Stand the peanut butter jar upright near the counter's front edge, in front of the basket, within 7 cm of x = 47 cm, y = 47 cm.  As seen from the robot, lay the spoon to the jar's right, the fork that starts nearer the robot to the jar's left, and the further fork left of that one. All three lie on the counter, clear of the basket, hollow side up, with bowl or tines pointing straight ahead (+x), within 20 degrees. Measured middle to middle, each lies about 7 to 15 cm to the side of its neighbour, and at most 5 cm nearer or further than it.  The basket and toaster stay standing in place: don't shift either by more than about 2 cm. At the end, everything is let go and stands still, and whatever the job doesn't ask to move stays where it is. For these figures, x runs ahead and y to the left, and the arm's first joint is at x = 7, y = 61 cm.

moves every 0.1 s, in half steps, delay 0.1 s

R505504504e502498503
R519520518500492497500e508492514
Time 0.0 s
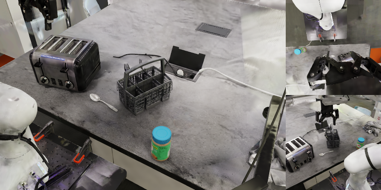C541 R415601449484598487416493554087e383549348

R542542539502484496500e517482532
R569572561502472493500e528472554
R594604577502462489500e541464577
R612632588500450487500e551458597
R620656592498440487500e560460615
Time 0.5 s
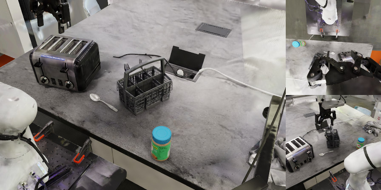C541 R424611458489599488410495543087e387546356

R620676592495428486500e568464629
R615692586495420486500e574472640
R603704580493412488500e576482646
R588710569491406492500e575494649
R566710558492402496500e574506647
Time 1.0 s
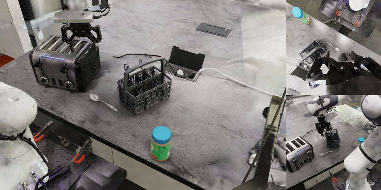C541 R445645474505599485400505498087e398540378

R547706545492400499500e569518641
R528696534494402502500e565526632
R511680522495408504500e558532619
R497658512496416505500e550536602
R489630506496428505500e540534585
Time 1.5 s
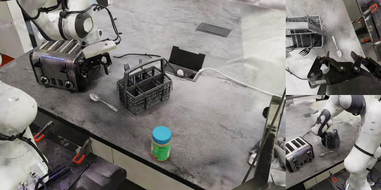C541 R452683481513598486418503442087e411543403

R488600501498442507500e530528565
R493564500501460504500e519520541
R498532501501474502500e509510518
R503508500502484499500
R503496500502490499500
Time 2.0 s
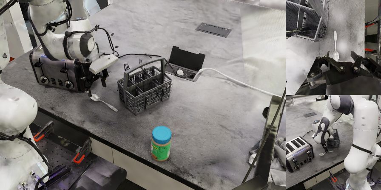C541 R449700481513598488438498422087e416548415

R504494502503494498500
R504494502503494498500
R504494502503494498500
R503494498
R502494496
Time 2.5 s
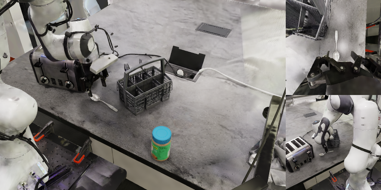C541 R450700482514598489440499420087e416548415

R499494496
R499494496
R498494497
R499496498
hold
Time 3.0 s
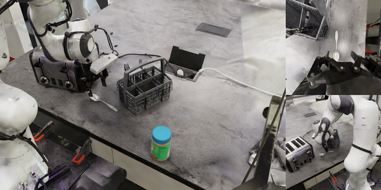C541 R450699481514598490441500419087e416548415

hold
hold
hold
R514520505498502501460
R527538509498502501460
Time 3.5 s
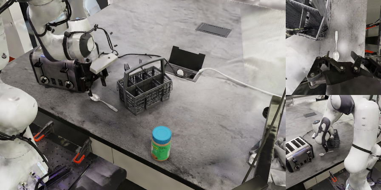C541 R450699481514598490441500419086e416548415

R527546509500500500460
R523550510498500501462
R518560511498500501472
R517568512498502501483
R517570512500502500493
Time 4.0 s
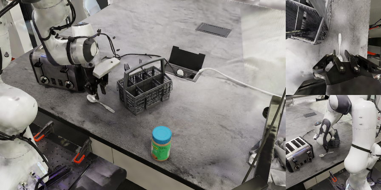C541 R452704480514599490441500419039e418550418

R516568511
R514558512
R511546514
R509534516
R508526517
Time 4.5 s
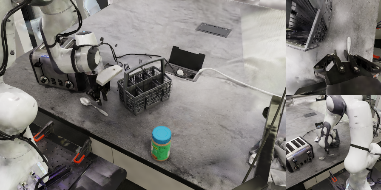C541 R454713479513599490442500418036e422554424

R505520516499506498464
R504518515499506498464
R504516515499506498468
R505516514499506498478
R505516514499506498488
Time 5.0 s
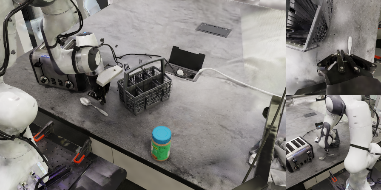C541 R454714480514599490442500418006e422555425

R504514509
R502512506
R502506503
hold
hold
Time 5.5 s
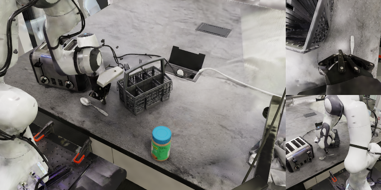C541 R455716481514599490440500420000e423557427

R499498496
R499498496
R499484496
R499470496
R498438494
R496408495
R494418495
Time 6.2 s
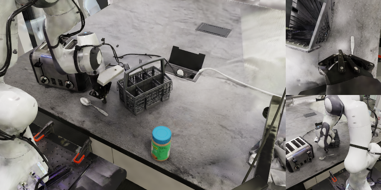C541 R456713482515598489440500420000e422556426

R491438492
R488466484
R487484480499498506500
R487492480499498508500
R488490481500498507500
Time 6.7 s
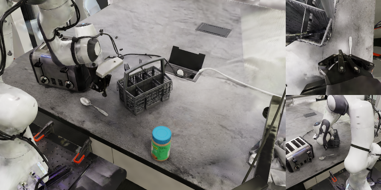C541 R456706483516598489439502420000e420552421

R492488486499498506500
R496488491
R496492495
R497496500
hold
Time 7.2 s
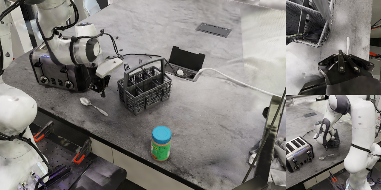C541 R455704481514598489440500420000e420551419

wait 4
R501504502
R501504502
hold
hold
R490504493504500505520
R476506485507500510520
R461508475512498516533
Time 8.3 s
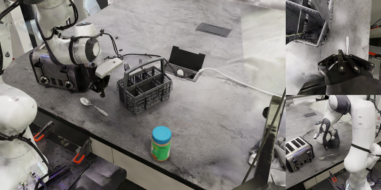C541 R454704480513599489440499420008e419551418

R450506468519498518523
R453500468519498515513
R459494469518500514500
R470500477514500509500
R480508487512498503500
